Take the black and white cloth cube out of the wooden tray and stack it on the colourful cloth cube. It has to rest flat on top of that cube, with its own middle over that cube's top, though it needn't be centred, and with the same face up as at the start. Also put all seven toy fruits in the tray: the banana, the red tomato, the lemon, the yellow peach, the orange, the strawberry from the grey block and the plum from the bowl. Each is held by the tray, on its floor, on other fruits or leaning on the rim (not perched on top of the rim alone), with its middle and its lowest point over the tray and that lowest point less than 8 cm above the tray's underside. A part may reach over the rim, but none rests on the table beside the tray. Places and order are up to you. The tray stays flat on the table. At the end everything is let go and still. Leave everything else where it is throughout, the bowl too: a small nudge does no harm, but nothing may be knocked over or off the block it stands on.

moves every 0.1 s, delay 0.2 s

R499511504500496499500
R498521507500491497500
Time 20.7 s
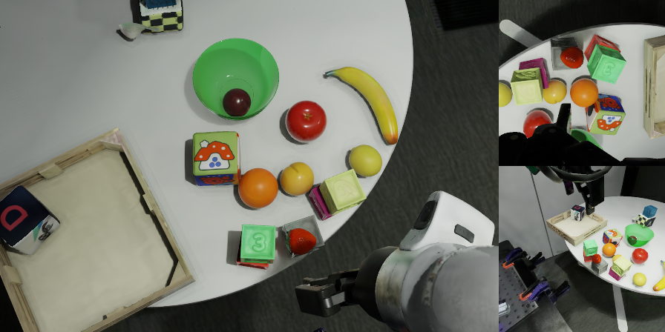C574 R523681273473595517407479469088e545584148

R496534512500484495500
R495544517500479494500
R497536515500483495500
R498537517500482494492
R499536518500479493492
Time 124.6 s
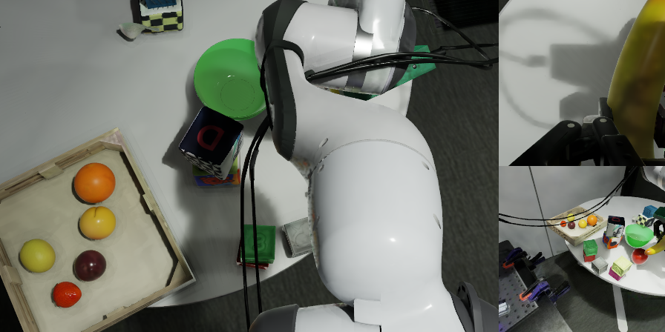C574 R529733356497600499408497461033e521622246

R470476462501514497490
R469476462501514497490
R469477461502514497490
R471478461502514498490
R471479460502514498490
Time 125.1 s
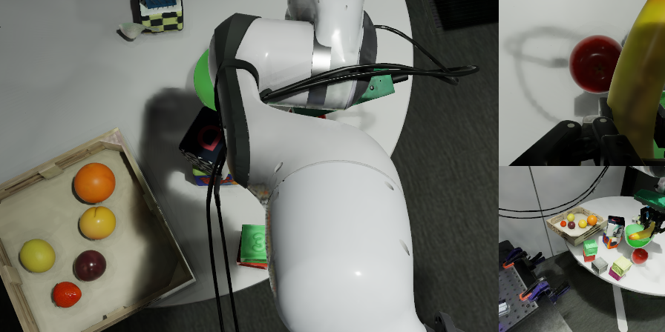C574 R515726347498600498403497474033e514611239

R471480460502515497490
R472481460502515497490
R472482459502515497490
R472483458502515497490
R474484458502515497490
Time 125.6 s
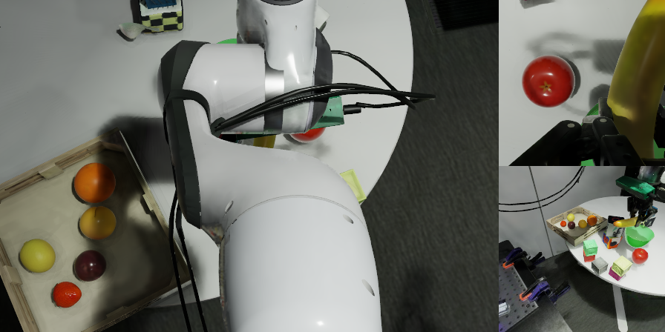C574 R498720337497600498400497491033e509603230

R474486457502515497490
R474488457502515497490
R475489457502515497490
R475491457502515498490
R475493457502515498490
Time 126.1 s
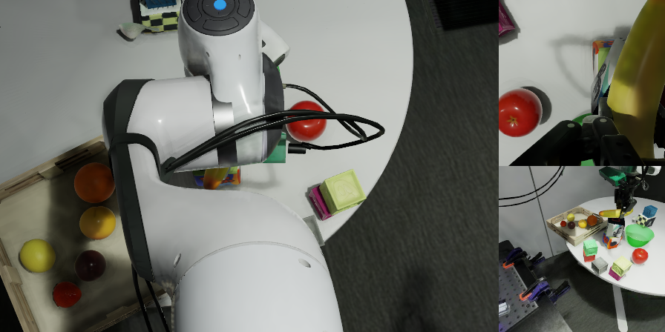C574 R485717327498600498400498506033e505597223

R476494457502515498490
R476497456503515498490
R476500456503514498490
R477501456503514498490
R478505455502513498490
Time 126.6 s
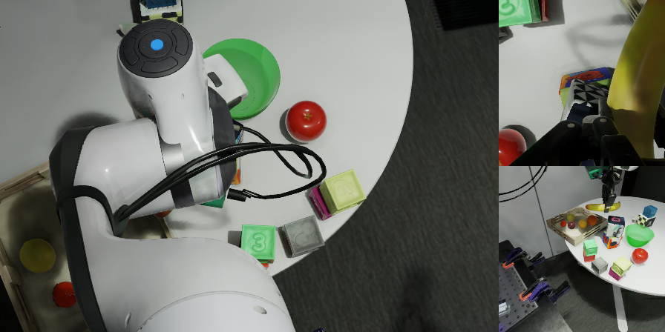C574 R471716315498600498403499522033e503594216

R479508456502513498490
R480510457502512498490
R481515458503511498490
R481519459503511499490
R482522460503510499490
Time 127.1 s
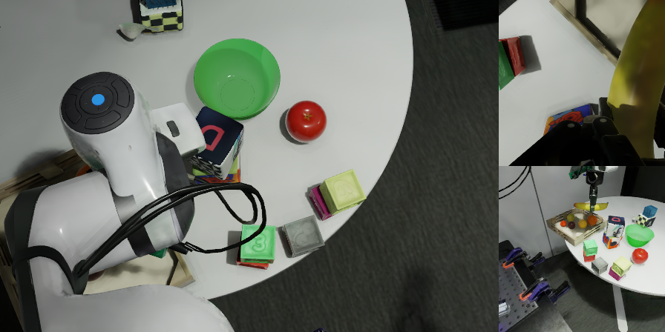C574 R459720303499600497407500535033e499592211

R485527463502509499490
R487532466502508499490
R488537470502507499490
R490543474502507500490
R492547477502506500490
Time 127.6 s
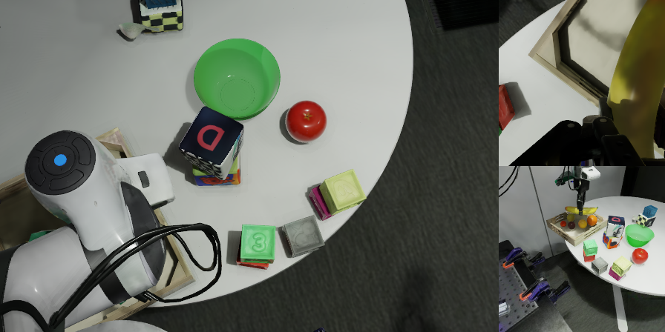C574 R450730292500600498410501543033e495593210

R494547480502506500490
R497548484502505500490
R498547487502504500490
R500543490502503500490
R501534493502503500490
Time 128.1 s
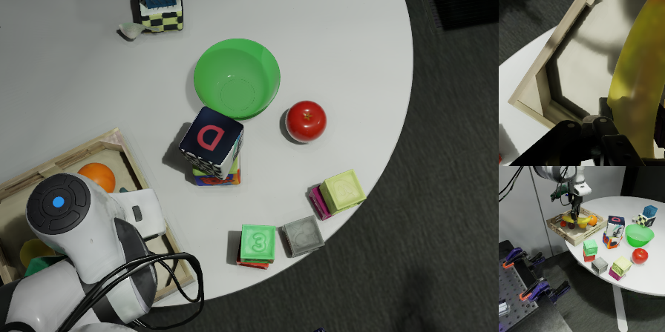C574 R447747287500600498412501547032e488600214

R500528496502503500490
R500522499
R499519500
R500516501
R501513500
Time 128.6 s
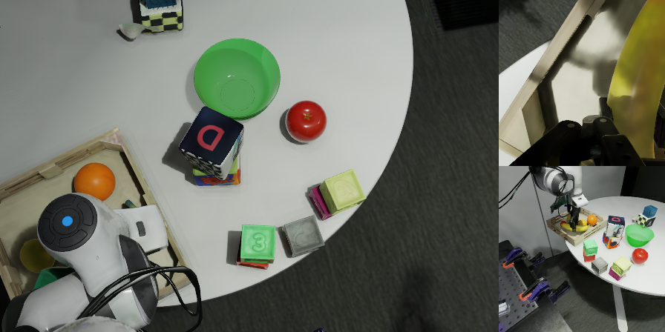C574 R446758285501600499412501548032e483606218

R502512499
R502510498
R502509497
R503504496
R504499496
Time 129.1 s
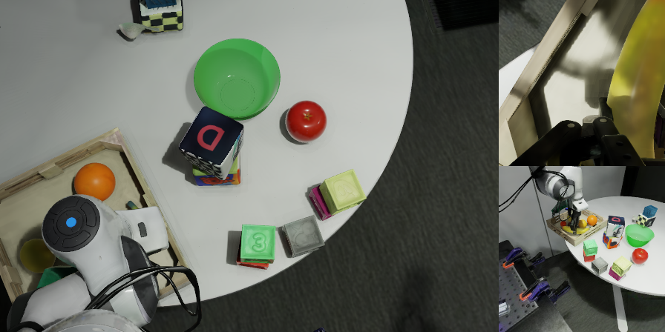C574 R446763286501600499413501549032e481609220

R504497496501501501517
R504496496501501501517
R504496496501501501517
R503496496501501501511
R503497495
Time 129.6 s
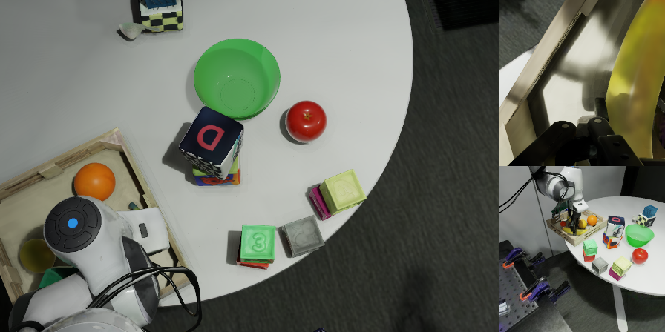C574 R446763286501600499413501549049e481610220

R503497495
R504497495
R504497495
R504496495
R503496496
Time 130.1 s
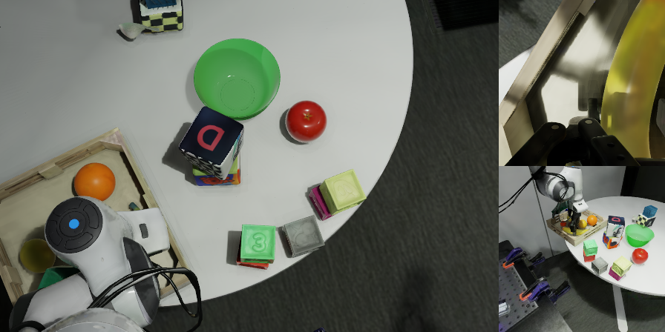C574 R446764286500600500413500549050e481610220

R501496497
R500497498
hold
hold
hold
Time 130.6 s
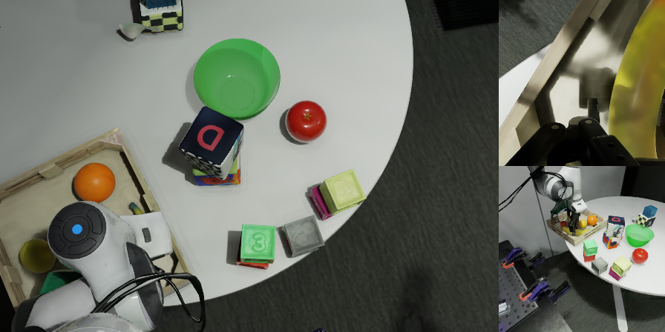C574 R447762284500600500413500549050e482608220

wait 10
R501488500
R502476499
R505455503500499500500
R509438506
R522429512499495499500
R532428516499493498500
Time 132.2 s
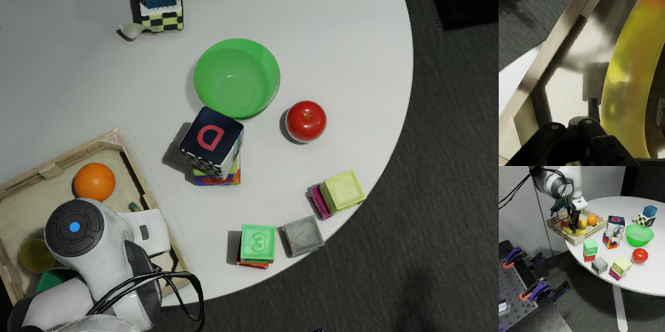C574 R446753288498600501413498549050e486603217

R543436520499490498506
R550445524498488498506
R550457524498486498512
R547466524498486498508
R541473522499487498506
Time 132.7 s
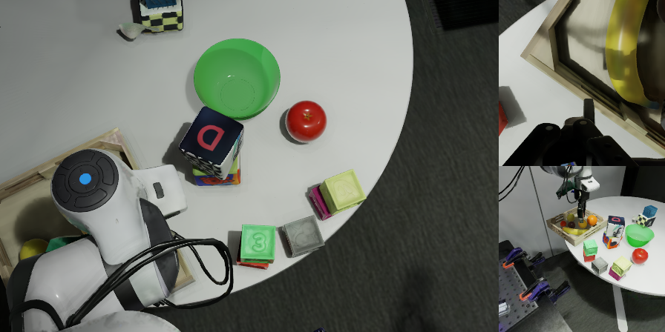C574 R457734297498600501409498541057e495595213

R537476523499486498508
R537478524499485497508
R536478525498485497506
R538479527498485497508
R539480529498485498508
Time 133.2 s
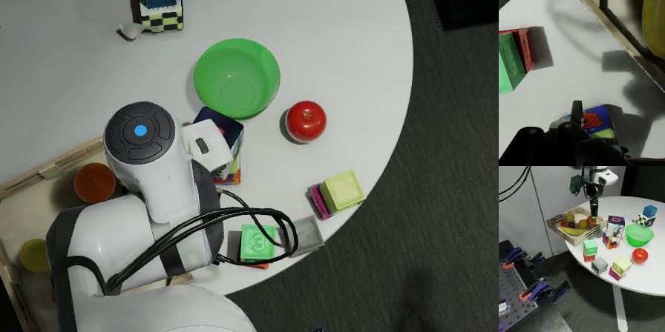C574 R471726306498600501404498527072e502592214

R539482529499485498508
R539485530499484498508
R540488530499484497507
R538491530498484497506
R539495532498484497500
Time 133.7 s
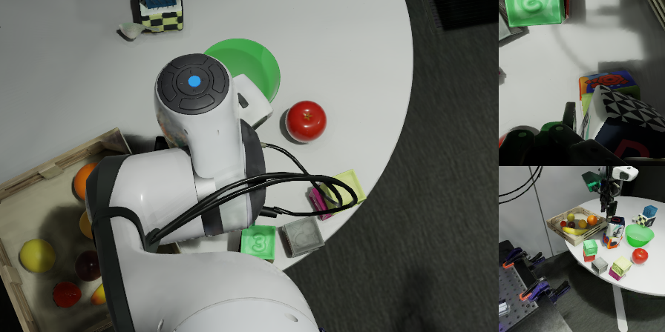C574 R486720317497600502400497509087e507593217

R539498534498484497500
R538501534498485497500
R538504535498485497500
R537507536498485498500
R535508535498486498500
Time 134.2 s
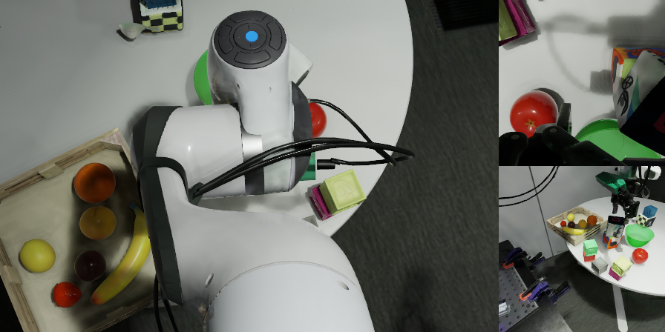C574 R499719327498600502400499493087e510595222

R533514534498487499500
R531518534498488499500
R529521533498488500500
R526527531498490500500
R524533529498491500500
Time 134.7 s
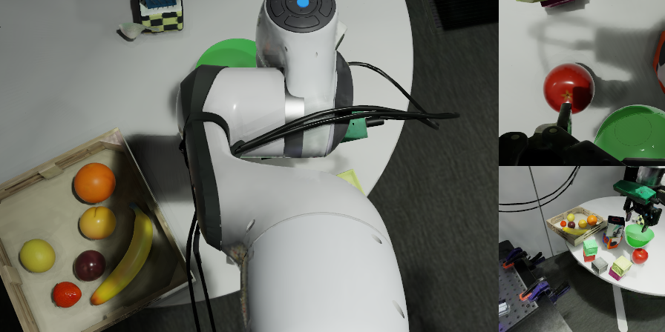C574 R512723338500600502402500479087e513602230

R521535526498492500500
R515536522498493500500
R509533519499495500500
R505529516499496500500
R503523515500497500500
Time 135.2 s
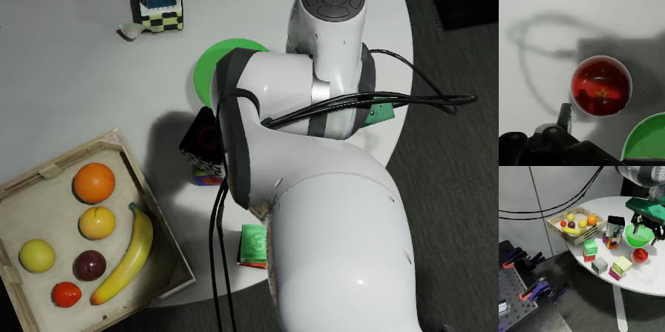C574 R521736344500600499404500471087e515611239

R503518514501497500500
R503514513501497501500
R502512511
R502511510
R502511510
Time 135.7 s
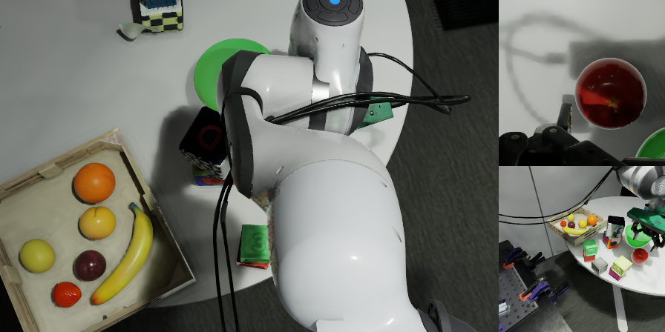C574 R521742345500600498405499470087e516616243

R501511510
R501510510
R501508509
R501505509
R502503509
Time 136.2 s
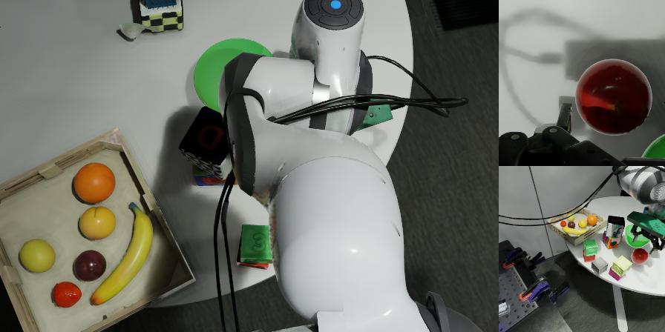C574 R521745345500600498405499470087e516618244

R502501509
R502501508
R501501508
R501502507
R500502505
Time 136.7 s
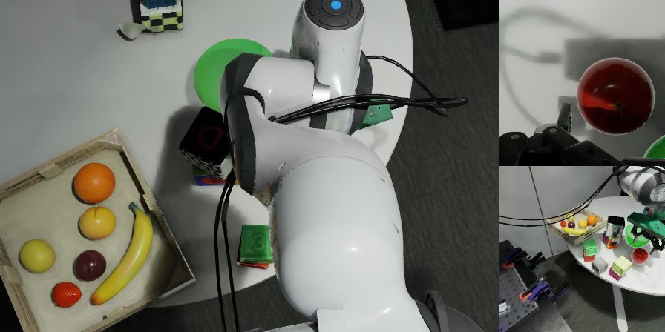C574 R522745346499600499405499469087e516619244

R500502503
hold
hold
hold
hold
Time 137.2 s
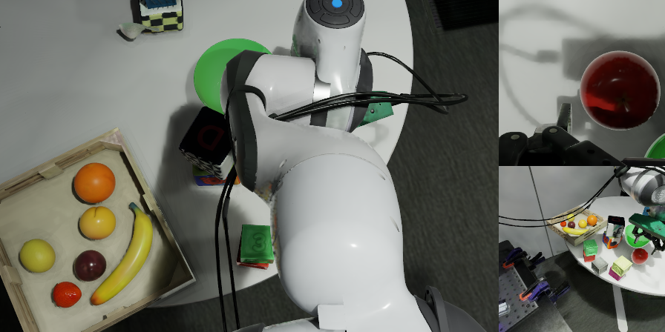C574 R522746348499600499405499468087e516621245

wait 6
R500514500
R499528501
R499537502
R499540504
R500537505
R500530507
R500523507
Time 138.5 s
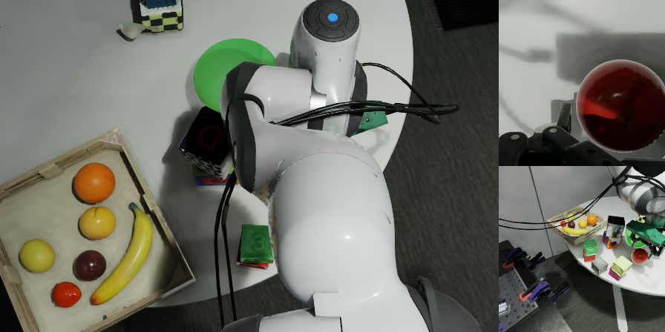C574 R521758347499600499405499469087e516626248

R500518507
R499512506
R499510504
R499510503
R500509502
